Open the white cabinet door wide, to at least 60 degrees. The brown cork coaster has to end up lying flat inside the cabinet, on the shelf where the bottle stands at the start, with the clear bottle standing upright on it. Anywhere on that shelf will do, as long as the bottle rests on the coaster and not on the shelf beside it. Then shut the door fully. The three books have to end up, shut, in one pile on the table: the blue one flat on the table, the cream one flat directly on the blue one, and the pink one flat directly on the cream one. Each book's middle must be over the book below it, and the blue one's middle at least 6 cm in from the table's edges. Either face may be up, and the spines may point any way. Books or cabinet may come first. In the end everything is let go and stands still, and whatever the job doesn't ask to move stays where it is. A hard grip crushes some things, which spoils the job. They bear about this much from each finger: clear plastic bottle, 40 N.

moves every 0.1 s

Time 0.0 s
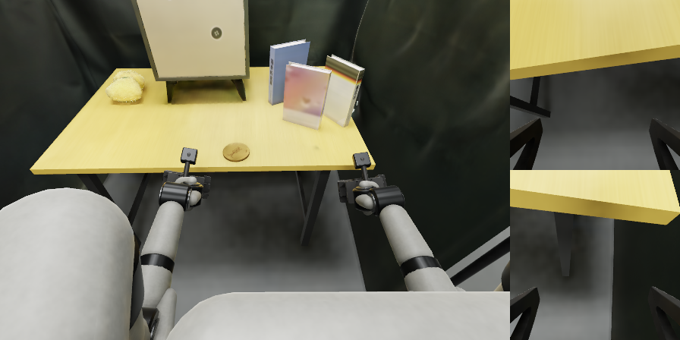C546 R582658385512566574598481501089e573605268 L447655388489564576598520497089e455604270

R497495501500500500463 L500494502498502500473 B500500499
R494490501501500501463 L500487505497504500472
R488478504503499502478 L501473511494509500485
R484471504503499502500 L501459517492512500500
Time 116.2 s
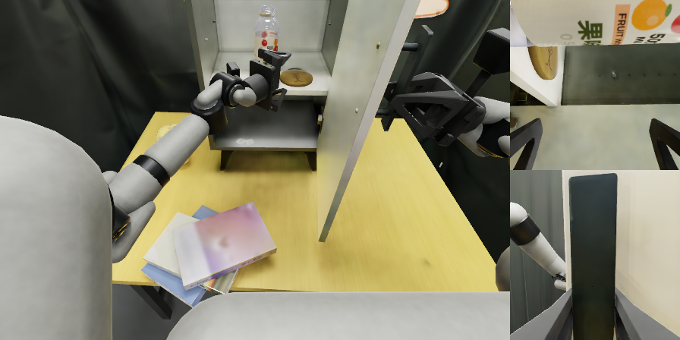C546 R548544331405470493493499600030e622566248 L521569403569500573505400495089e446573295

L489495489522503518500e483496491
L491494490524500521500e484496491
L490496491524498522500
L486498495525493524500
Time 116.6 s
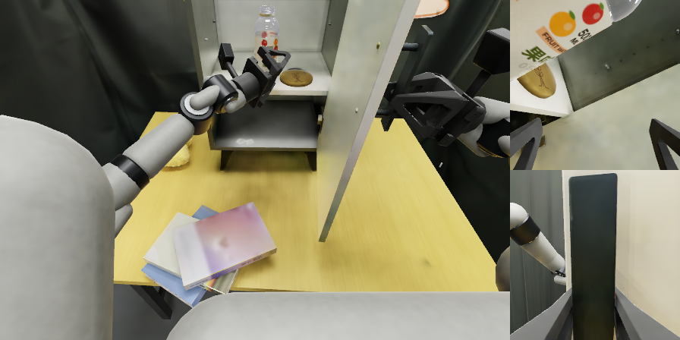C546 R548544331405470493493499600030e622566248 L517565400569496572535415461089e439570292

L486498497525491526500
L486496499523489529500
L484496501522487531500
L480494504519485532500
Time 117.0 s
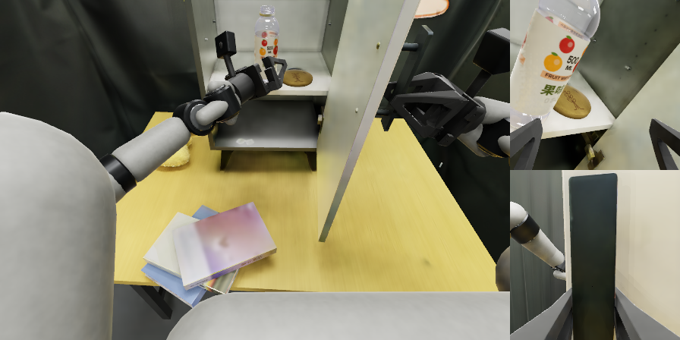C546 R548544331405470493493499600030e622566248 L511565400558498581572454448089e434565290

L479496506515484533500
L479495507510486529500
L481495506506488525500e498487503
L484498505503491517500e499496501
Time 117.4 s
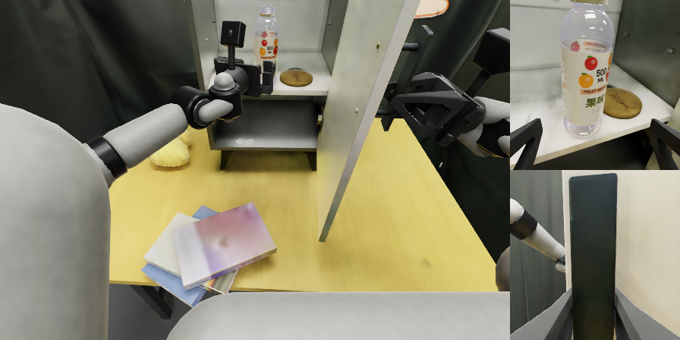C546 R548544331405470493493499600030e622566248 L503563402542507591591494459089e433559291

L491500502501495509500
L496501500500497504500
L501503499e504512498
L504505498
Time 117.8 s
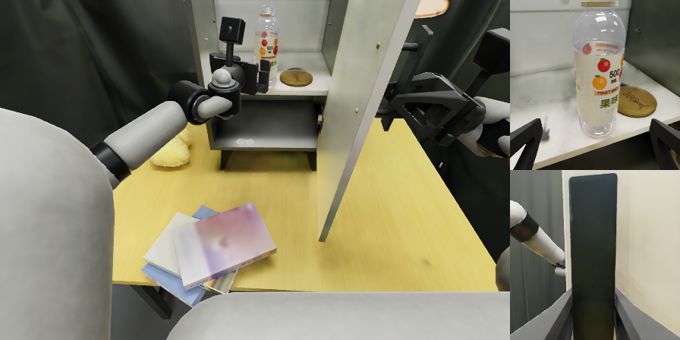C546 R548544331405470493493499600030e622566248 L500563403538509592593499462089e434563291

L502502499
L501502499
L501502499
hold
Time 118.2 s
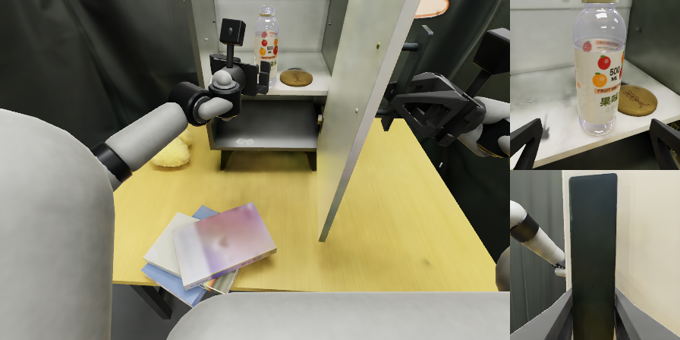C546 R548544331405470493493499600030e622566248 L500564403537509592593499463089e434564290

hold
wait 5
L503500503
L505500507500498500500
L507502515500496501500e525523508
